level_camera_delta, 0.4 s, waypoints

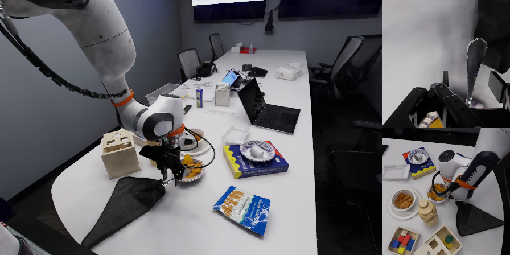R -112 560 527, -10 98 -14, -85 0 53, 55. Camera 620, -3 52 86, 100 6 0

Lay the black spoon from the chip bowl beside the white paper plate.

R500500500499501500460
